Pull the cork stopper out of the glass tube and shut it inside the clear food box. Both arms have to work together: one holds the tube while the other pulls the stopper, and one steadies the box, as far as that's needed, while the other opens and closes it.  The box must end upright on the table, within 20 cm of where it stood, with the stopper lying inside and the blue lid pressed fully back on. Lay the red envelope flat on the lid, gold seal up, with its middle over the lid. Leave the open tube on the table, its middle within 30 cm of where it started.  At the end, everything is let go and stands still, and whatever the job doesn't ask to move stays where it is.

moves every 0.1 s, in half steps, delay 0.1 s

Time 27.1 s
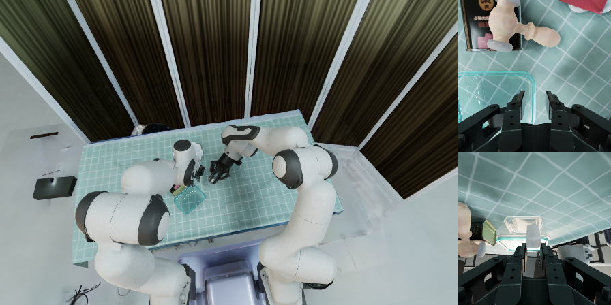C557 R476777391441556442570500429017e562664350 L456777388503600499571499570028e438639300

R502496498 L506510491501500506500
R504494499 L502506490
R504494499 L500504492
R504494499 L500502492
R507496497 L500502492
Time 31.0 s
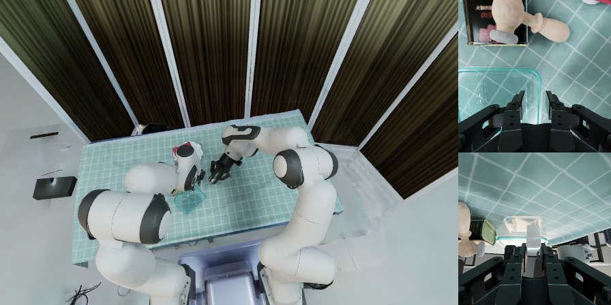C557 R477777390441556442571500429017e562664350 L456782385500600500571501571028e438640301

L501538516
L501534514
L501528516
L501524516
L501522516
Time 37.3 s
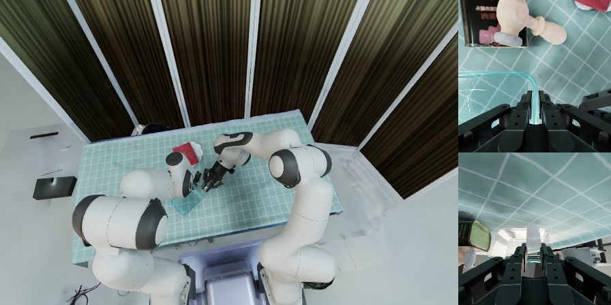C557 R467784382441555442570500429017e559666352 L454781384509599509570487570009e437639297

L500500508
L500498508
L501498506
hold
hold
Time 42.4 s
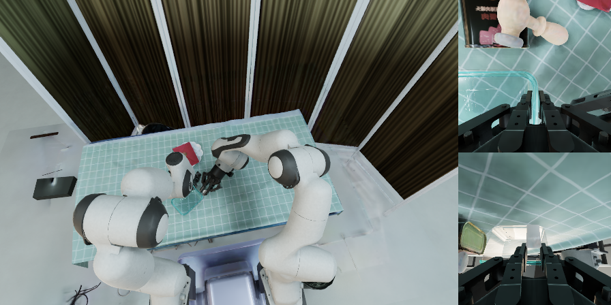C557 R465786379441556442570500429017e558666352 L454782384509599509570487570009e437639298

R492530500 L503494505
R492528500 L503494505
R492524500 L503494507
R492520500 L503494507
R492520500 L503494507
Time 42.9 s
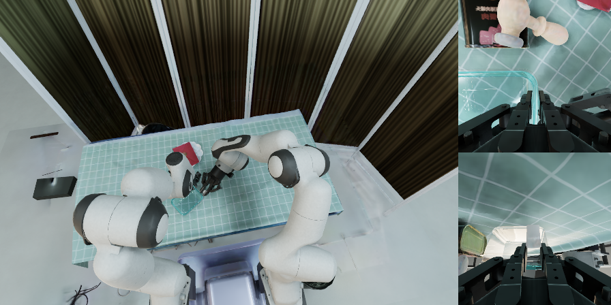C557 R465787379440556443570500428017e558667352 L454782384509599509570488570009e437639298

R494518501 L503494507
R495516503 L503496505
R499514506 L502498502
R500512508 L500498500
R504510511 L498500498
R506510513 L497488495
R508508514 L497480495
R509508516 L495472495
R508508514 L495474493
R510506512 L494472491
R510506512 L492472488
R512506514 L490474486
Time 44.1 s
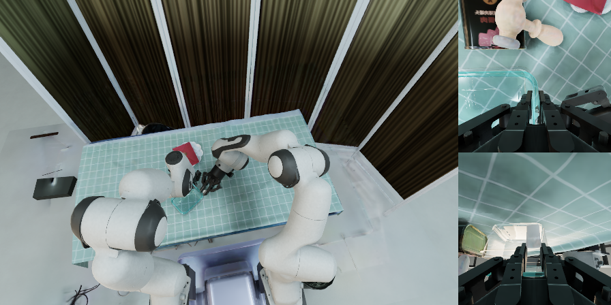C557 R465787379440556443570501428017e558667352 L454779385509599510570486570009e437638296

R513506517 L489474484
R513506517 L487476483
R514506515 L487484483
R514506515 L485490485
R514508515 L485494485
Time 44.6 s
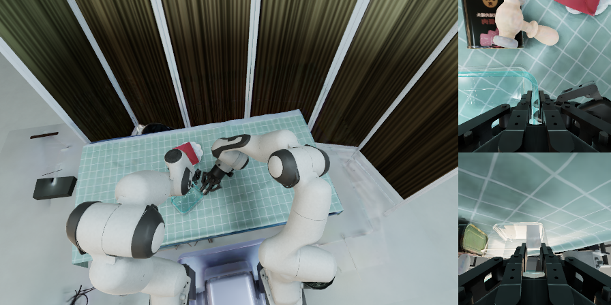C557 R465787379440556443570501428017e558667352 L455775385510599511571486569009e436638293

R514508513 L485498485
R510510510 L485498485
R507510505 L485498485
R502510500 L485498485
R500506498 L486496489
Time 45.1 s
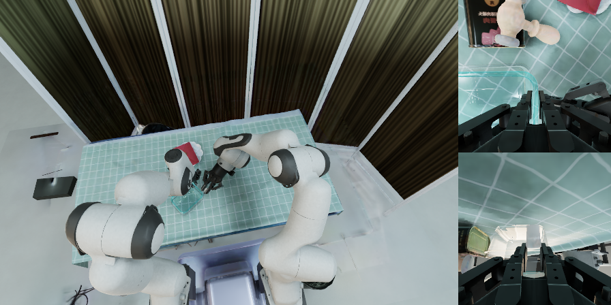C557 R467787381440555442570500428017e558667353 L455775384509599510570486570009e436637292

L487498492
L493498495
L497500495
hold
hold
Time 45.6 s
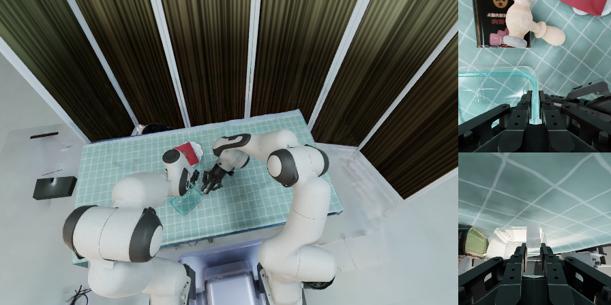C557 R466788381441556441571501429017e558668353 L453774383509599509570487571009e435637290

hold
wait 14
R501480496507498493490 L480486488502502498491
R501462496513498486490 L458472474503502496491
R501450496518498481490 L440462460505502495491
R496444491525498476490 L425454445505500495491
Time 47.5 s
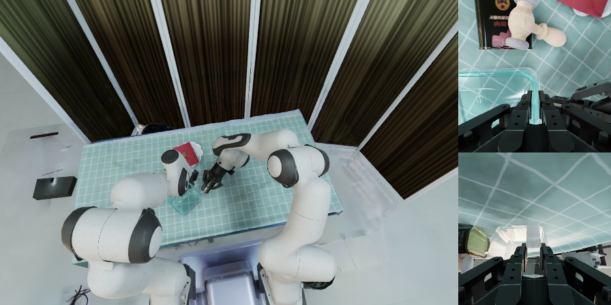C557 R467786382442558442571500429017e557666352 L451774382509599510570486570009e435637288

R494446489527500475490 L421450432505500493491
R491454484528500473490 L425452431505500493491
R482470478527500475490 L426458427505500493491
R476484477527500477490 L432464430505500493491
R472496476524500480490 L439472436505500495491
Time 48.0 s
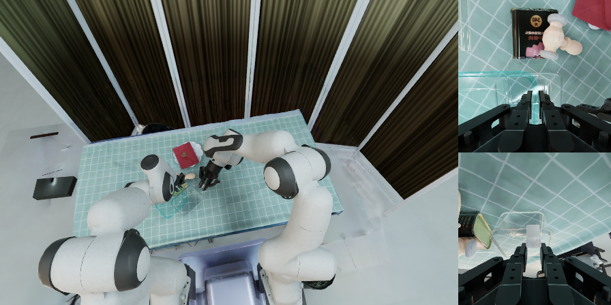C557 R464776381452572451571499430017e552655341 L437767374512598513569482570009e431636273

R473502479519500483490 L447478445503500494491
R473504481517500485490 L467484459
R472506485517500487490 L481490472
R474506487516500489490 L491494482
R478506488514500490490 L497498485
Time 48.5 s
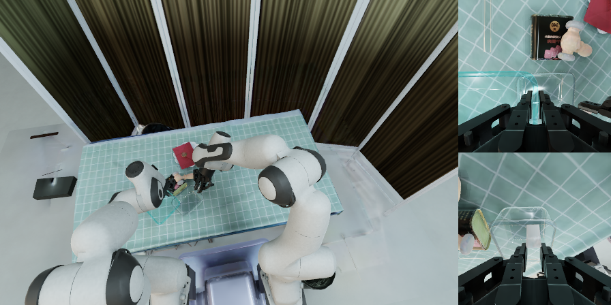C557 R459775377460581458572499430017e547651335 L430763368514598515568479570009e429638262

R482504488512500490490 L496498487
R483504491512500492490 L496498487
R483504493512502492490 L496498487
R483504493514502492490 L496496491
R489504494511502494490 L497496493
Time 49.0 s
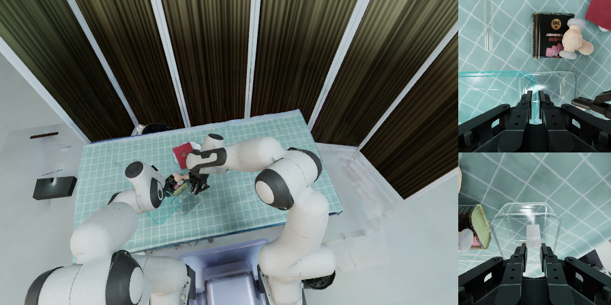C557 R455776375464585462572499430017e544651333 L429764367514598514569480570009e429638261

R494504497509500496490 L498498498
R500502500507500497490
R504502503507500497490
R504502503506502499490
hold
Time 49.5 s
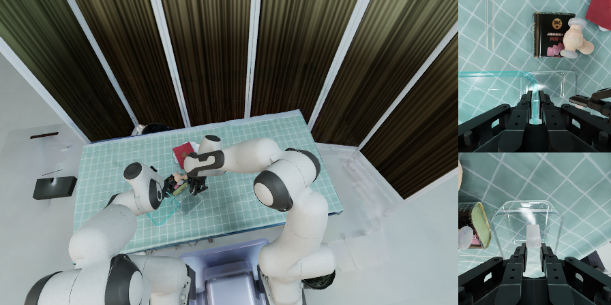C557 R454776374466586463572499430017e543650332 L429763366515598515569479570009e429638259

hold
hold
hold
hold
hold
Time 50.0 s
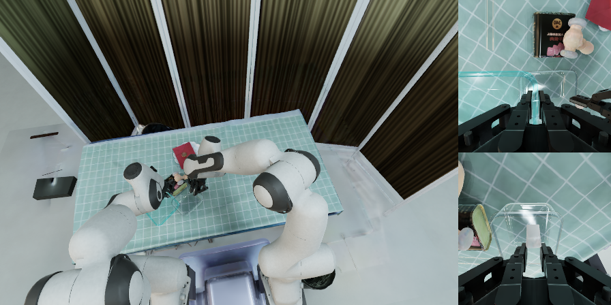C557 R454776374466588466572500430017e543649331 L429763366515598515569479570009e429638259

hold
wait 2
R496500499
R496500499
hold
hold
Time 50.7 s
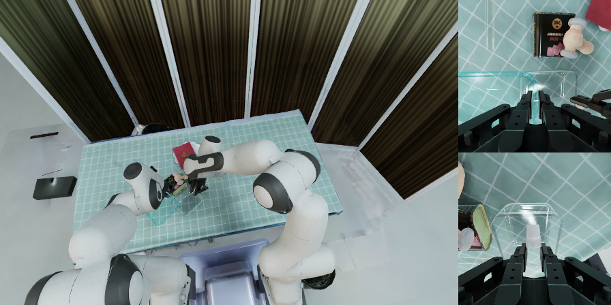C557 R454776375466588466571500430017e543649330 L429763366515598515569479570009e429638259

hold
R487526492
R479550482498498500490
R470572474
R463588471498496500490
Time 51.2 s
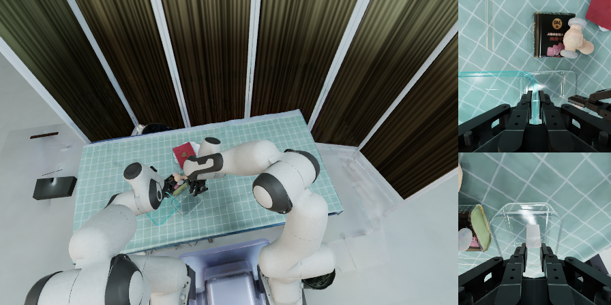C557 R454778373466588467571501430017e542650331 L429763366515598515569479570009e429638259

R464584477
R468574484
R480550496498498500514
R487530506498498500513 L499498504
R492516513500498500513 L499498504
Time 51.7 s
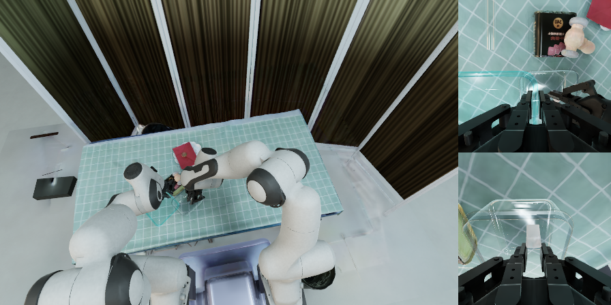C557 R449789368466587465571500430020e538655337 L429763366515598514569480570009e429638260

R491510515500496500507
R489510514
R492510513
R492512511
R493512505
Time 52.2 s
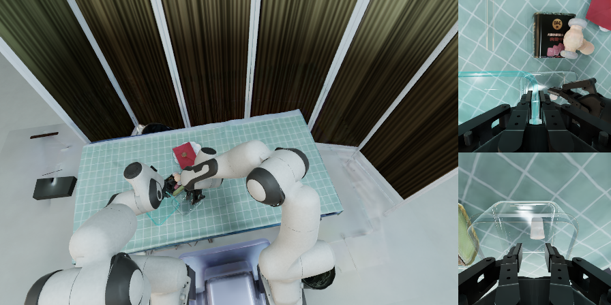C557 R449790369466588466572501431030e538656338 L429763366515598514569479570009e429638260

R496510501
R498504500
hold
R502494498
R502494498
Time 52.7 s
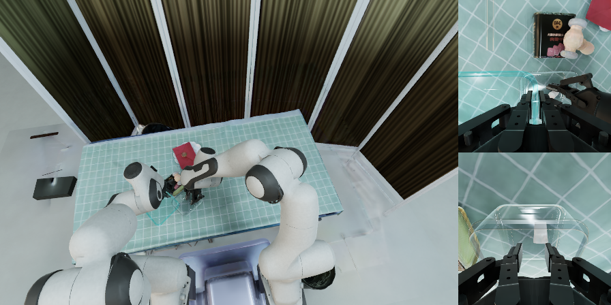C557 R448792370466587465572500431030e538658340 L429763366515598514569479570009e429638260

R515468509
R525442519
R528434522
R544418525505502497500
R553408520507500495500
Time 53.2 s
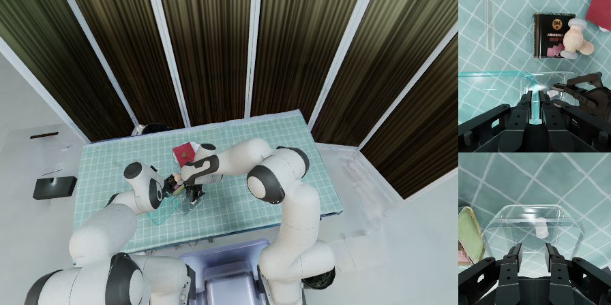C557 R449787373466587464572499431030e539656339 L429763367515598515569479570009e429638260

R552412514507500495500
R562412506509500494500
R571418499512500492500
R580420495514500490500
R569438489512500490500
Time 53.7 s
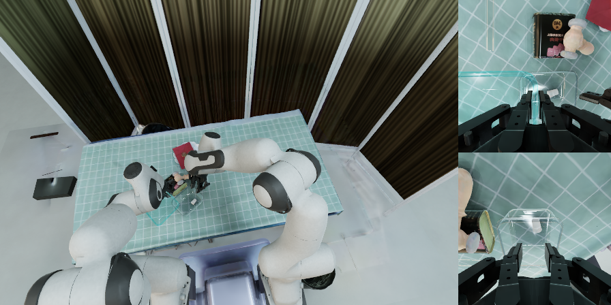C557 R457773378469589466572499431030e543649329 L429763367515598515569479570009e429638260

R578444488514500490500
R583448489514500488500
R595446493516500489500
R579458492514498490500
R586464496514498490500
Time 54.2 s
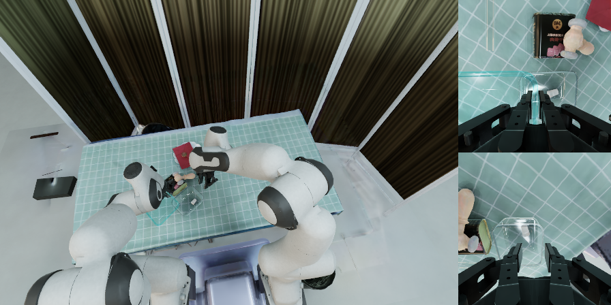C557 R469764380474593472571499430030e545642317 L429763367515598515569479570009e429638260

R594470497516496491500
R606474500516496489500
R588480498514496490500
R592482497514496490500 L518502512497500504491
R596484498514494490500 L534504525495500505491
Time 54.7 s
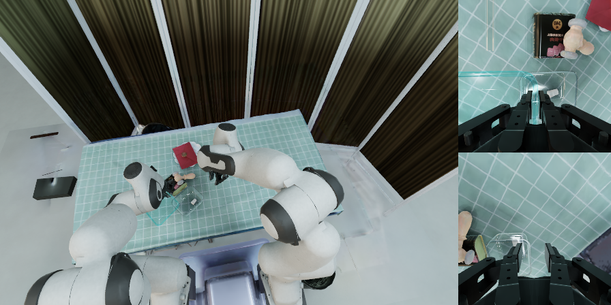C557 R482759383480595478571499429030e547639307 L429763367515598515569479570009e429638261

R606486500516494489500 L550506536492500509491
R590488497514494490500 L546506535492498509491
R594486497514496490500 L548508539490496508491
R596486498514494490500 L547508541490496510491
R606486500516494489500 L548508546490496510491
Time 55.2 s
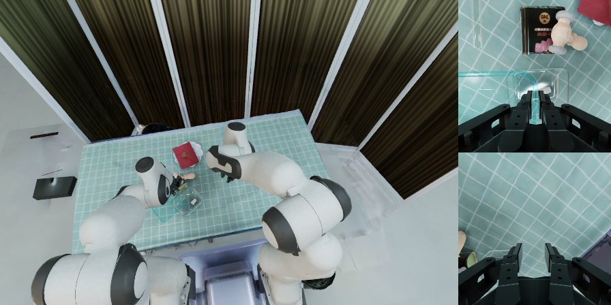C557 R497758385486598484571498429030e548638301 L436764371512599511571484569009e431637267

R590488497514494490500 L540506538490496510491
R592486497516496491500 L538508536490496510491
R594486499516496491500 L535512531488496510491
R603486503518496489500 L537514531488496512491
R585488502516496493500 L528510524488496510491
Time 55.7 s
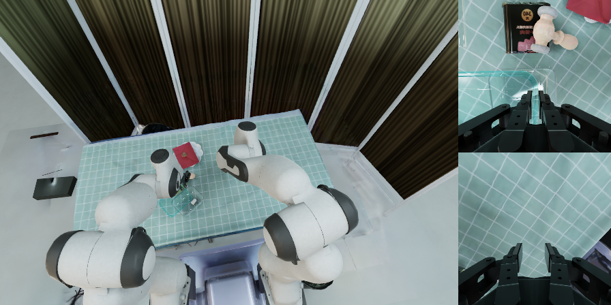C557 R512756388492599488571497429030e549637295 L444766377507599508571490569009e434636278

R587490502518494493500 L527514521488494510491
R591490503518494491500 L525518519486494512491
R595490504518494489500 L523520519486494512491
R584490499516494491500 L519516516488496510491
R556490494513494494500 L519522518488496512491
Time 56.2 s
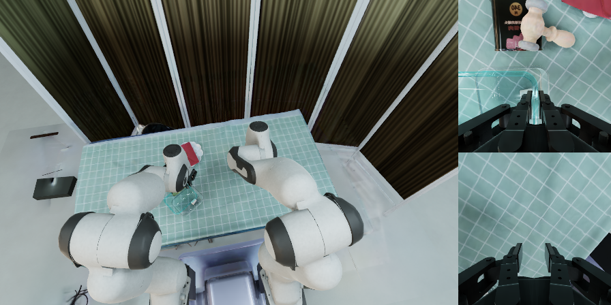C557 R528755391498600494571497429030e549637291 L449771381502600502571497570009e436637287

R532492490511494498500 L517526517487496514491
R516494489511494498500 L519528518487494514491
R512496490508494500500 L515518515490494510491
R510496490508494500500 L512514512490494508491
R510496490508494500500 L508510510492496509491
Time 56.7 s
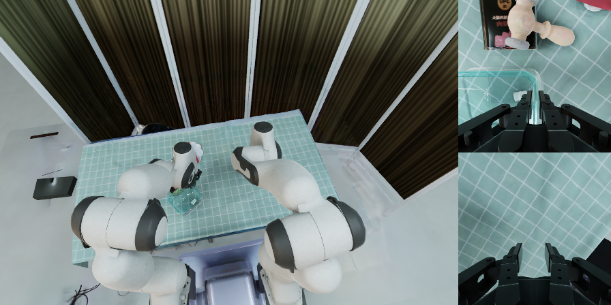C557 R532755391499600496571498430030e549637289 L453777384498600497571504570009e437639297

R510496490506496499500 L504506509492496511491
R506494489 L506504509492496511491
R503496493 L509504508492496509491
L508504510492494509491
R496500501 L507504507494494509491
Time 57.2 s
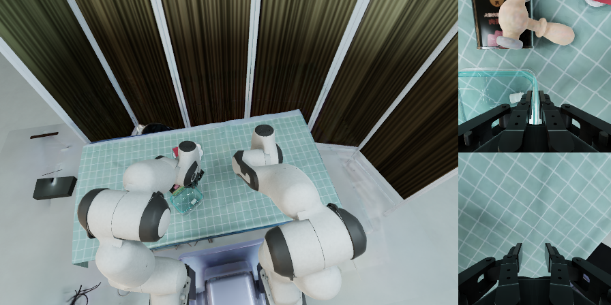C557 R534754389501600500573499431030e549637285 L454780385495600494571508570009e438640302

R493502503 L503500507494494509491
R493504505 L501494504497496507491
R493504505 L499490504497496506491
R493504505 L498486502497496506491
R493504505 L498486502499496506491
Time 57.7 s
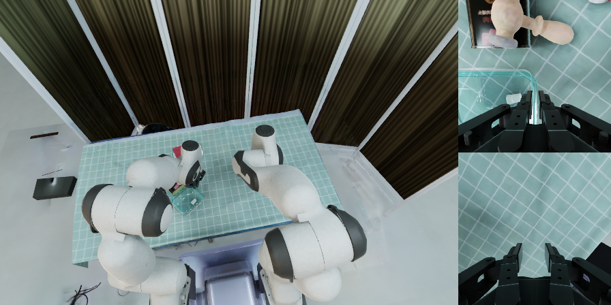C557 R534754389501600500573500431030e548637284 L455782386494599492571510570009e438641305

R495504505 L498486502499496506491
R495504505 L498486502499496506491
R497504506 L498490500
R497502506 L496492499
R497502506 L494496499
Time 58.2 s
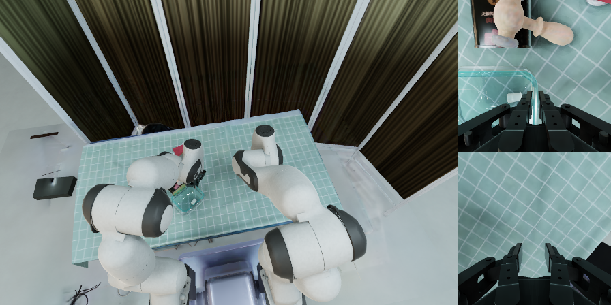C557 R533754389500600500572500431030e548637284 L456781386491599491569513571009e438641305

R497502506 L493496497
R497502504 L494498497
L496498497
L499498496
L501498496
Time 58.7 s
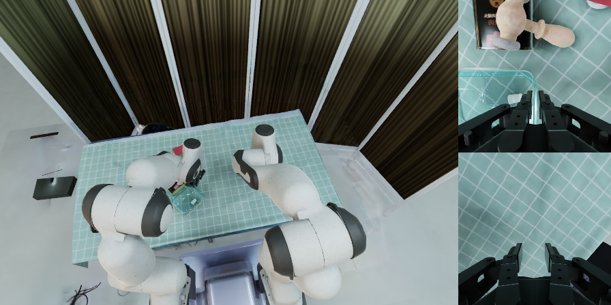C557 R533754390500600499573500431030e549637286 L455781386491599491569513571009e438641305

L501498496
L501498496
L499498496
L499498496
L499498496
L498498498
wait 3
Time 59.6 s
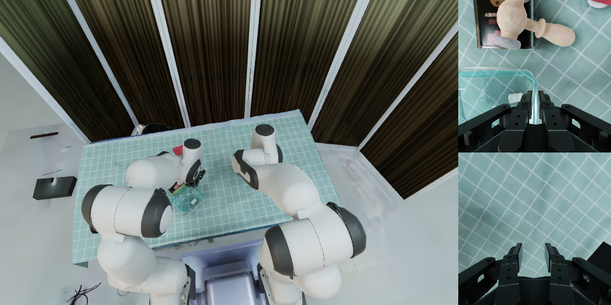C557 R533754390500600499573500431030e549637286 L455780386491599491569513571009e438641305

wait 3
L500510500
L500520500
L500524500
L499528504
L500528508
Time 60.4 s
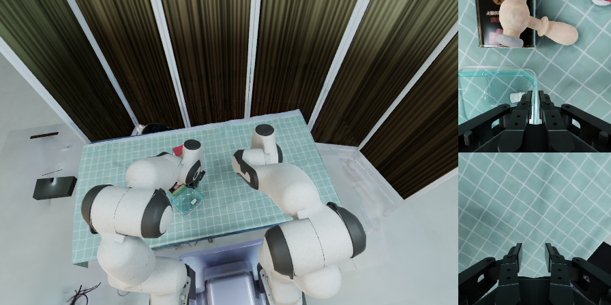C557 R533754390500600499573500431030e549637286 L455781385490599490569514571009e438641305

L502530511
L500528510
L497528507
L495526505
L493524505
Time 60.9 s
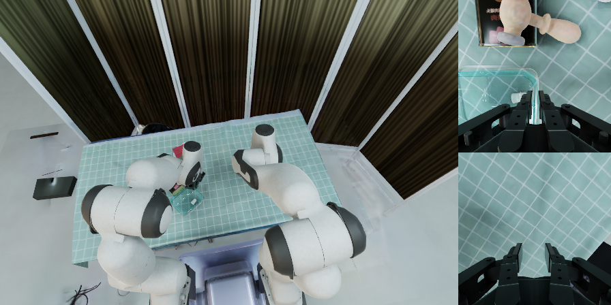C557 R533754390500600499573500431030e549637286 L455782384490599491570513571009e438641305

L493522507505498495491
L494522509508498491491
L497520507510500490491
L497518506510500488491
L500516502511500486491
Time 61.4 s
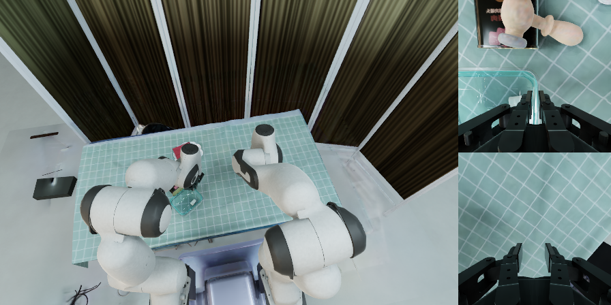C557 R533754390500600499573500431030e549637286 L453784384492600494569510571009e438641305

L500512502511500486491
L500508500511500486491
L498506500511500486491
L498506500508498487491
L500506500506498491491
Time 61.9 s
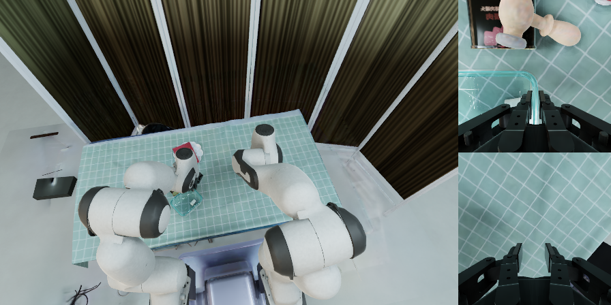C557 R533754390500600499573500431030e549637286 L453785384498600500570501571009e437641304

L500502500503500496491
L502500502498500500491
L502498502
L502496502
L502496502498500500514
L504496503498500500513
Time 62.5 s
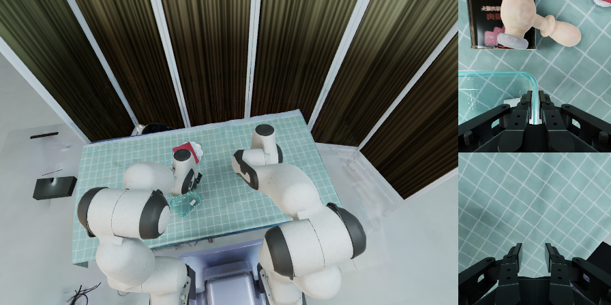C557 R533754390500600499573500431030e549637285 L453785384500600501570500572009e437640303

L504496503498500500513
L504496503
L504498503
L504498503
L503498505
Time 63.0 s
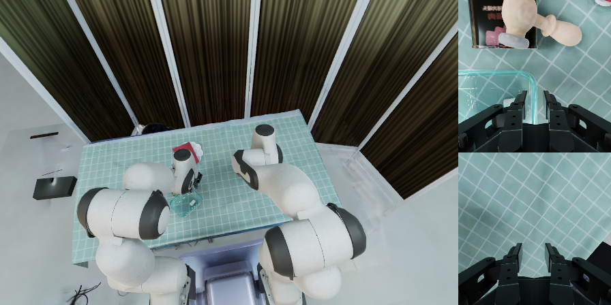C557 R533754389500600499573500431030e549637285 L453785383499600500570500572022e437640303

L503498505
L503500505
L504500503
hold
L502492498
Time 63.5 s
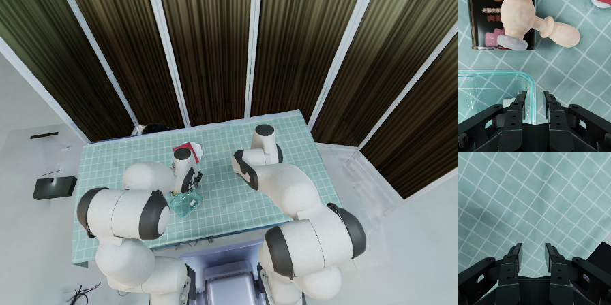C557 R533754389500600499573500431030e549637285 L453784384499600500570500572022e437640303

L502482498
L501474496
L501466494
L486472469500500498506
L472482442500500498506
L458492419502500498509
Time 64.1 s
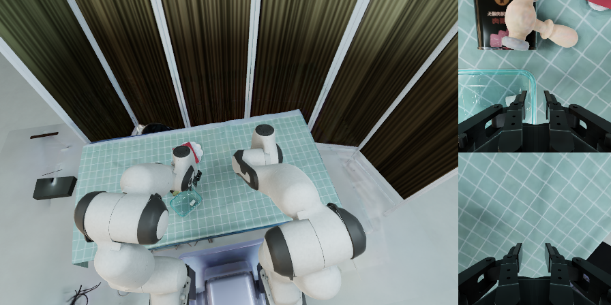C557 R533754389500600499573500431030e549637285 L452781383499600499570501572025e437639299

L448496407
L451496424
L457500439
L464504453506500499500
L473508469506500499500
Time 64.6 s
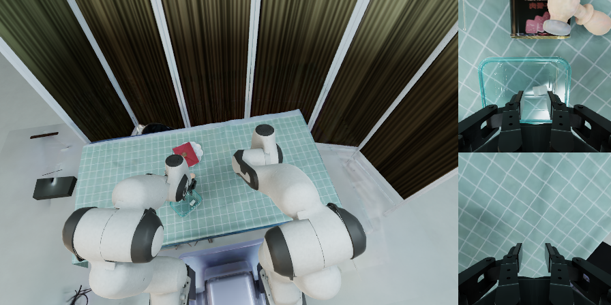C557 R533754389500600499573500431030e549637285 L446780370499600497570503571031e436637289

L481516480507498497500
L485522491507498497500
L489520496507498497500
L488524498
L490528500
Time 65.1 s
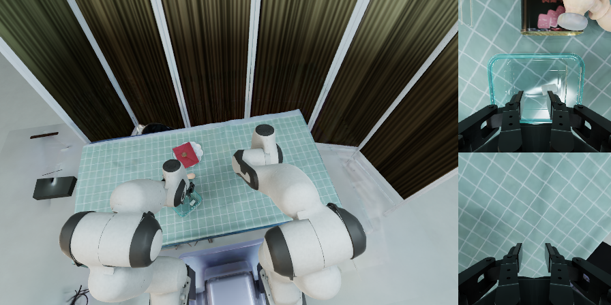C557 R533754389500600499572500431030e549637285 L444782367499600498570502572031e436637287

L489526502
L489530502
L491534504
L491536504
L491540504
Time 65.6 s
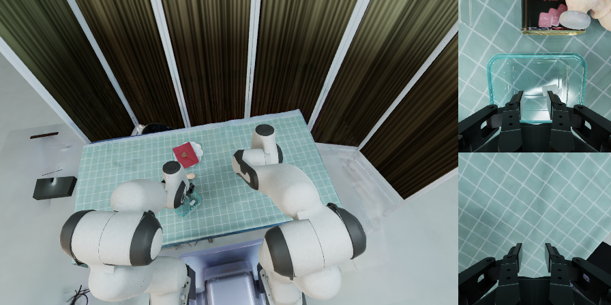C557 R533754389500600499572500431030e549637285 L444783367500600499570501572031e436637288

L489534504
L489530504
L489524504
L491520504
L491520504
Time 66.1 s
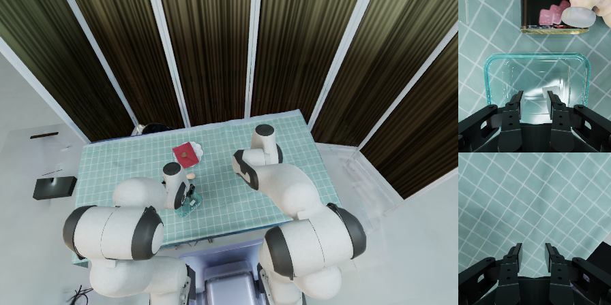C557 R533754389500600499573500431030e549637285 L444786366500600499570501572031e436637291

L491520504
L491518502
L492516500
L494514497
L494514497
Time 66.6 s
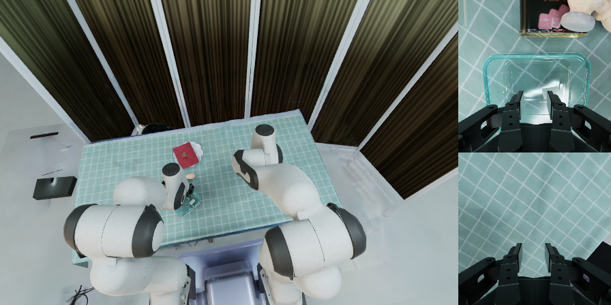C557 R533754389500600499573500431030e549637285 L444786367500600501569499572031e436637292

L494514497
L494484499
L491454502
L479418523501510486500
L468386543503520472500
L457374565507526463500
L457372577512528457500
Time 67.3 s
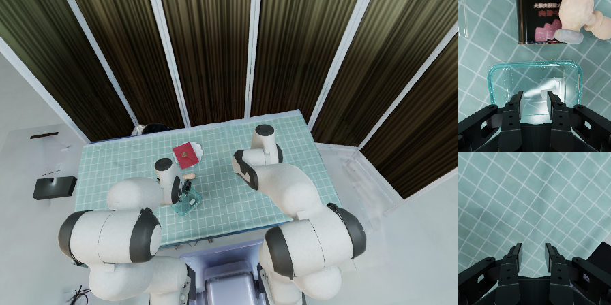C557 R533754390500600499573500431030e549637285 L440779371508600500573494568031e434637288

L466398581512528457506
L477426581511526461506
L486450573508524467505
L487472579506522469500
L486488585506522469500
